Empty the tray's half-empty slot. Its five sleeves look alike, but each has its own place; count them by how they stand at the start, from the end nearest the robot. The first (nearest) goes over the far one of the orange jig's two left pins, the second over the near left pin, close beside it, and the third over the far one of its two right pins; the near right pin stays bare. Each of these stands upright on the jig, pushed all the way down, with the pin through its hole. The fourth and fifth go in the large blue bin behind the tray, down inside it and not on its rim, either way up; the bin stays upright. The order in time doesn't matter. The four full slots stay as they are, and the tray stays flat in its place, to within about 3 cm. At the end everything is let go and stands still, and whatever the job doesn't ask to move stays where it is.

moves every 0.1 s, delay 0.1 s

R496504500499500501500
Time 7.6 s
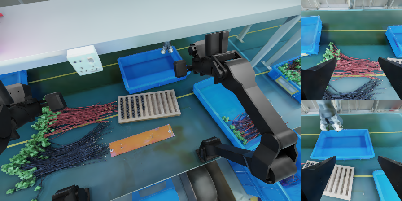C560 R535601360477561576595499530087 L393608315477566572596501529087

R484515501496500502500
R468530501492500504500
R454546497488501505500
R445556489486501505500
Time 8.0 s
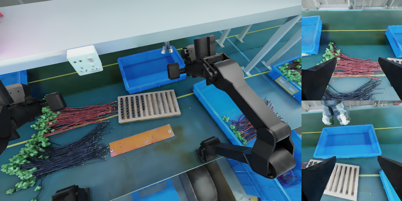C560 R527609360475566571595505529087 L393608315477566572596501529087

R439564480486502504500
R439568469486502502500
R444569460488503501500
R452565454489503500500
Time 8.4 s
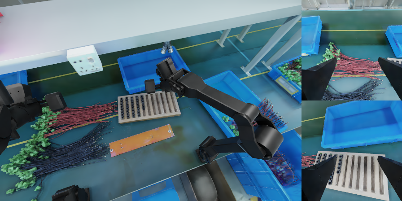C560 R503635351473577558596514525087 L393608316477566571596501529087

R463558453492503499500
R473549457494503499500
R483536466497502499500
R491521479
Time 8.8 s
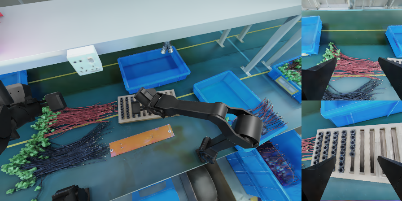C560 R488657334476583551597516520087 L393608316477566571596501529087

R497508492
R499502499
hold
hold
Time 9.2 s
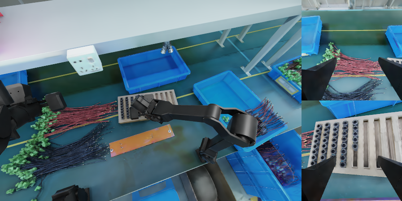C560 R487660331477583551597515519087 L393608316477566571596501529087

hold
R498501503493500496460
R498503506488500493460
R497501505491500496460
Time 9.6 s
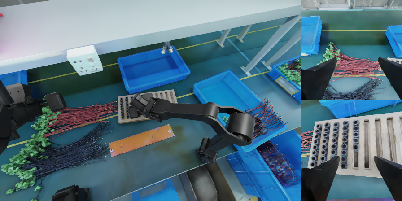C560 R486661332480586547597514518061 L393608315477566571596501529087

R498502503492500496476
R497502505490500495500
R498502505490499495500
R498502504491499495500
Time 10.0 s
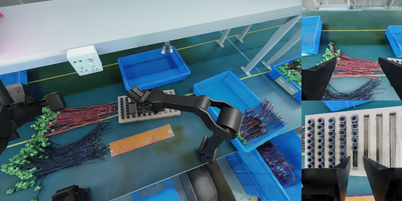C560 R486662333486593534598509516025 L393608315477566571596501529087

R498502504492500495500
R498501504492500496500
R498501504493500497500
R498502503493500497500
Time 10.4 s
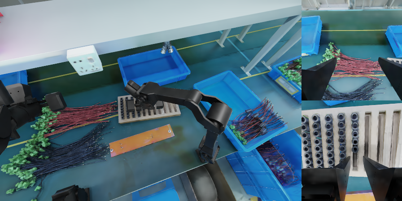C560 R485662335491597523599506515025 L393608315477566571596501529087

R498502503493500496500
R498501504493500496500
R499501504493500496500
R498501502495500497500
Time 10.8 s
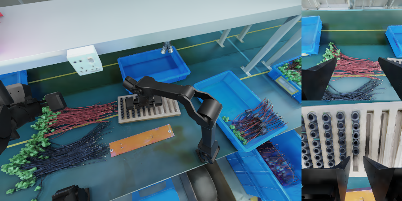C560 R484663337496599514599502515025 L393608315477566571596501529087

R499501502494500497500
R498501503493500497500
R499501504493500497500
R499502503493500496500
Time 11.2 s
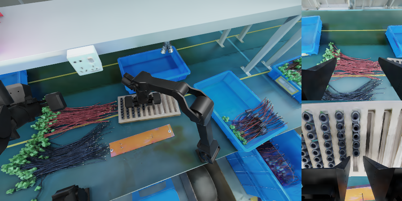C560 R484664338500600505599499514025 L393608315477566571596501529087

R498501502495500497500
R499500501
hold
hold
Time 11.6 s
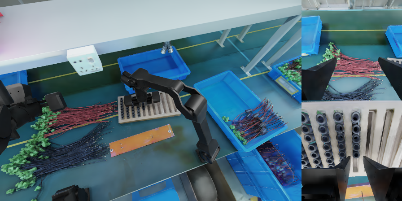C560 R484664339503600499599497514025 L393608315477566571596501529087

hold
R500502500
R499505500
R499508500
R500509500
R500507500
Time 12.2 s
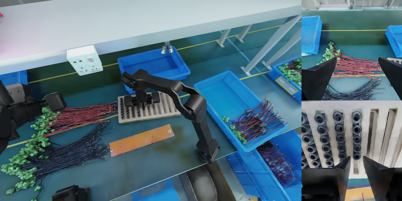C560 R483666339503600499599497514025 L393608315477566571596501529087

R500506499
R500504499
R500503500
R500501500500500500486
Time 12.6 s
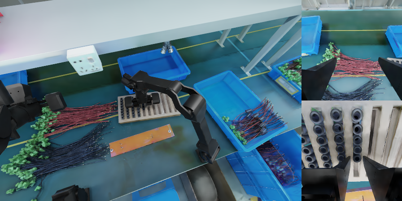C560 R484668339503600499599497514025 L393608315477566571596501529087

R500502500500500500486
hold
hold
R501495500
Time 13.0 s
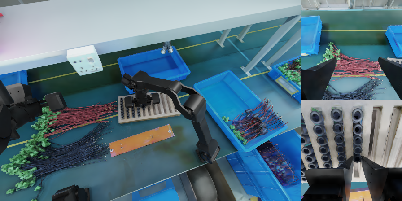C560 R483668339503600499599497515015 L393608315477566571596501529087

R501489500
R500485500
R500484500
R500484500
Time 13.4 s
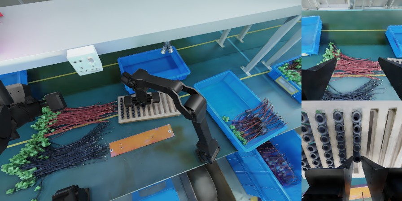C560 R483665339503600499599497515015 L393608315477566571596501529087

R500484500
R499486500
R499492500
R500497500
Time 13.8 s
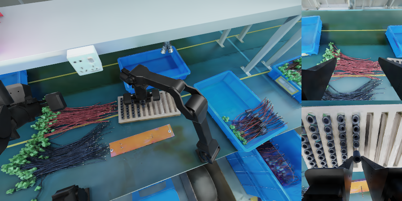C560 R483659339503600499599497515015 L393608315477566571596501529087

hold
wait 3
R494499495500499500500
R480498478500497500500
R463497456500495500500
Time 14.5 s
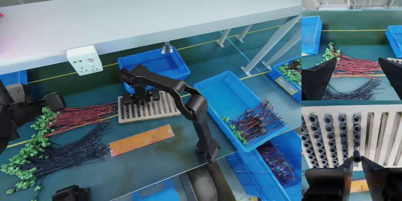C560 R482659337503600499599497516015 L393608315477566571596501529087

R453496434500494500500
R452495420500493500500
R458495413500493500500
R468496417500494500500
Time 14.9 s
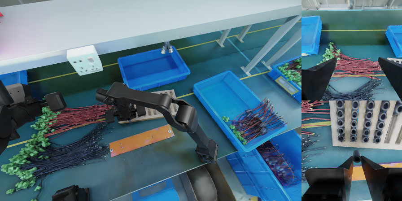C560 R463657311503600500597497525015 L393608315477566571596501529087

R479497430500495500500
R489498455500497500500
R496500482
R499500497
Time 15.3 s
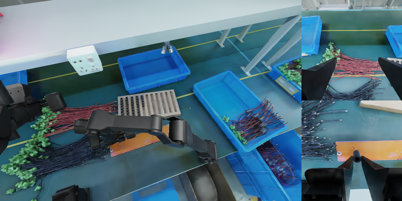C560 R455656287503600500595497530015 L393608315477566571596501529087

hold
hold
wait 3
R501502499
R501505497
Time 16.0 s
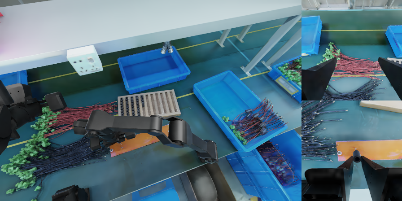C560 R455656287504600500595496530015 L393608315477566571596501529087

R501506497
R500505499
R500507500
R500509500
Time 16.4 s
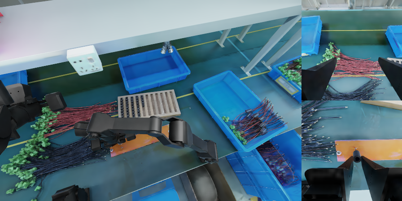C560 R455659286504600500595496531015 L393608315477566571596501529087

R500510500
R500511500
R500511500
R501511500
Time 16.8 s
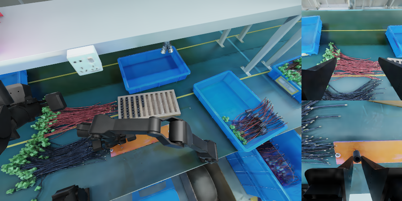C560 R455663286504600500595497530015 L393608315477566571596501529087

R500507500
R501507500
R500506500
R500506500
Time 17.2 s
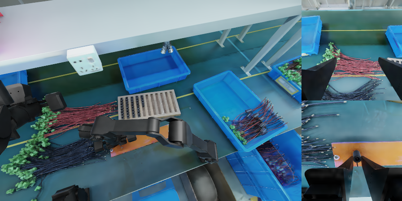C560 R455666286504600500595496530015 L393608315477566571596501529087

R500504500
R500502500500500500511
R501501500500500500511
R500501500500500500508
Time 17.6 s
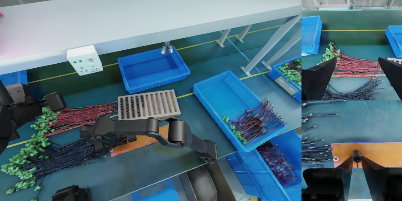C560 R455667286503600500595497530023 L393608315477566571596501529087

hold
R500494500
R501488500
R500485500
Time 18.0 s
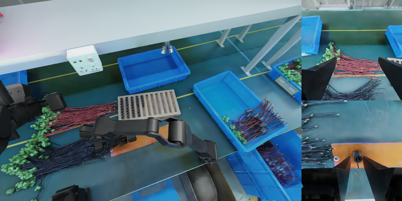C560 R455666286503600500595497530025 L393608315477566571596501529087

R500484500
R500490500
R500496500
hold
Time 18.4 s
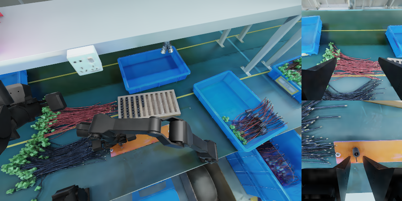C560 R455661286504600500595496530025 L393608315477566571596501529087

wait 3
R501500507
R504501527500501501500
R510502553500504500500
R518503574500505500500
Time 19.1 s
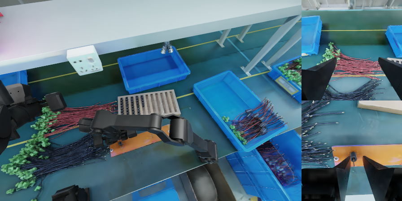C560 R456661293503600500596497529025 L393608315477566571596501529087

R527503584500506500500
R537505586500506500500
R543504581500506500500
R544504569500505500500
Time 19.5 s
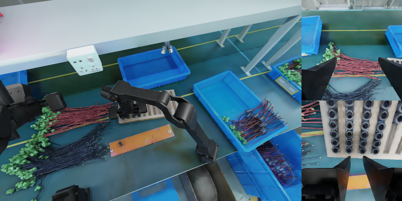C560 R469663325503600499598497521025 L393608315477566571596501529087

R538503552500504500500
R524502531
R510500512
R502499501
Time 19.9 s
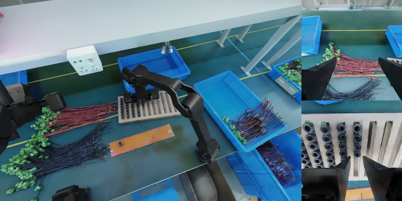C560 R483664343503600499599497516025 L393608315477566571596501529087

hold
hold
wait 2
R500504500
R500507501
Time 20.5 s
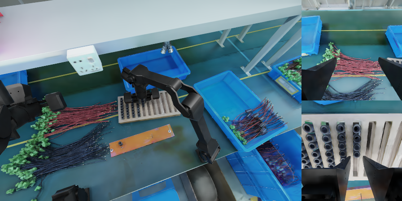C560 R483664343503600499599497516025 L393608315477566571596501529087

R500509501
R500509500
R500507500
R500505500
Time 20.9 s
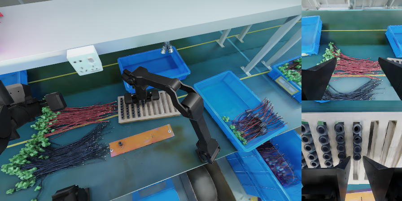C560 R483667343503600499599498516025 L393608315477566571596501529087

R500504500
R500504500
R500502500500500500486
R500501500500500500486
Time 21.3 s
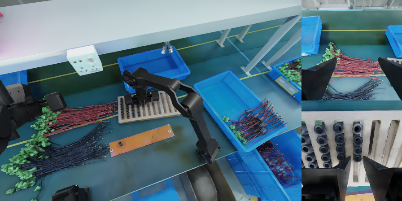C560 R483669343503600499599498516020 L393608315477566571596501529087

hold
hold
R500494500
R500488500
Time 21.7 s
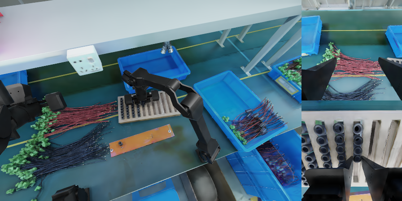C560 R483668343503600499599498516015 L393608315477566571596501529087

R500484500500500500507
R500484500
R499485500
R499485501
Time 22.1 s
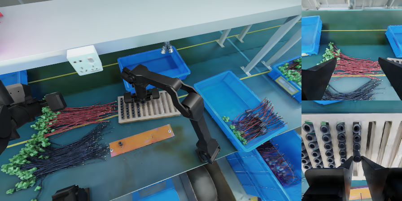C560 R483663343503600498599497516015 L393608315477566571596501529087

R500486501
R500492500
R500497500
hold
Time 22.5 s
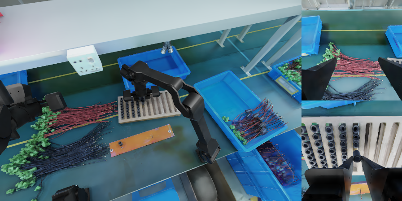C560 R483659343503600499599497516015 L393608315477566571596501529087

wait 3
R495499494
R482498478500498500500
R468497455500496500500
R459495433500495500500
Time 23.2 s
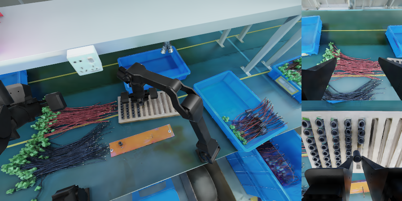C560 R478658338503600499598497518015 L393608315477566571596501529087

R458496417500494500500
R462495408500494500500
R472495408500494500500
R482495415500494500500
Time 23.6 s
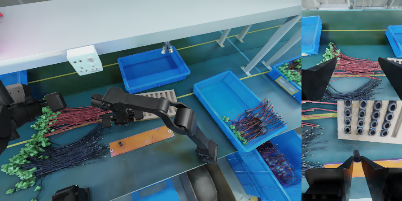C560 R461657305503600500596497527015 L393608315477566571596501529087

R490496433500496500500
R495497458500497501500
R499499483
R500501497
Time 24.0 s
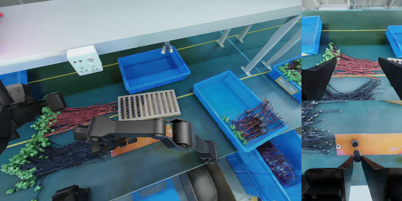C560 R457655281503600501595497532015 L393608315477566571596501529087

hold
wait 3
R500504500
R500507498
R500508499
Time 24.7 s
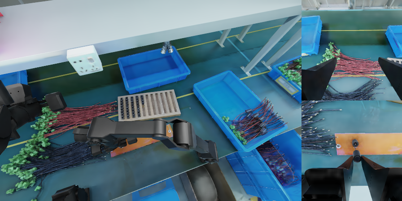C560 R457656281503600501595497532015 L393608315477566571596501529087

R500506499
R500508500
R501510500
R500511500
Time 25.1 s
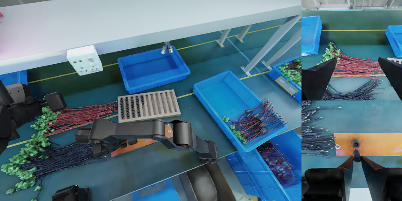C560 R457659281503600501595497532015 L393608315477566571596501529087

R500512500
R500511500
R501511500
R500507500
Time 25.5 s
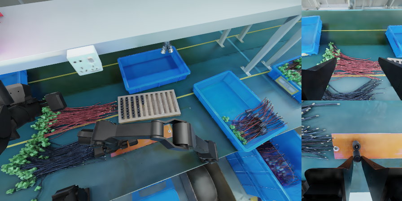C560 R457664281503600501595497532015 L393608315477566571596501529087

R500507500
R500507500
R500506500
R500504500
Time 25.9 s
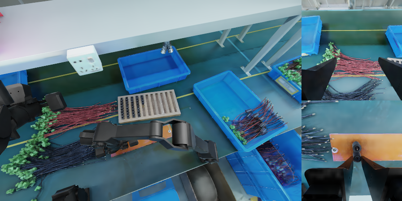C560 R457666281503600501595497532015 L393608315477566571596501529087

R500502500500501499514
R501502500500501499511
R500500500500500500506
hold
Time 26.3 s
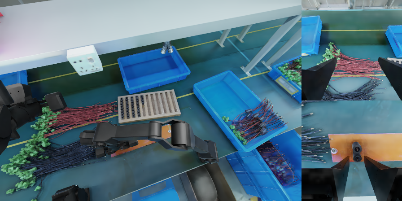C560 R457667281504600501595496532025 L393608315477566571596501529087

R500494500
R500488500
R500484500
R500484500
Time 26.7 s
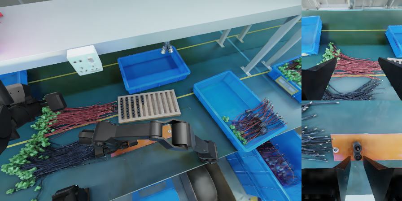C560 R457665281503600501595497532025 L393608315477566571596501529087

R500489500
R499495500
hold
hold
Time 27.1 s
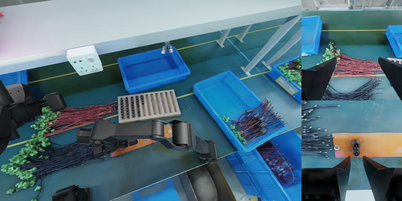C560 R457661281503600501595497532025 L393608315477566571596501529087

hold
hold
R500501508
R501502530500502500500
R504502559500504500500
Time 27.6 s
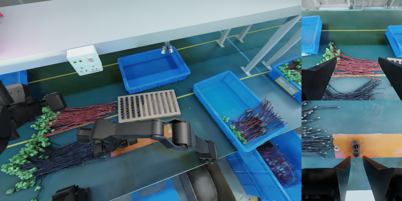C560 R457661283503600500595497531025 L393608315477566571596501529087

R511503583500506500500
R521503596500506500500
R532504600500506500500
R540504595500506500500
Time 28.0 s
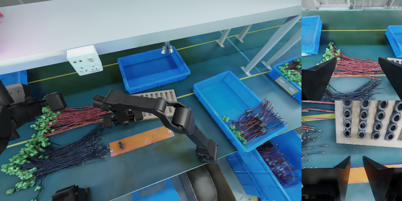C560 R464662316503600499597497524025 L393608315477566571596501529087

R544504583500506500500
R539502563500505500500
R526501537
R511501514
